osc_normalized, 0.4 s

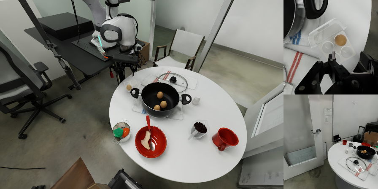R 331 -126 148, 1 -10 -100, -88 -47 4, 53. Camera 775 -556 631, -40 53 -75, 79 61 1

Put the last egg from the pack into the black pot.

[0.002, -0.016, -0.136, -0.010, 0.006, -0.009, -0.26]
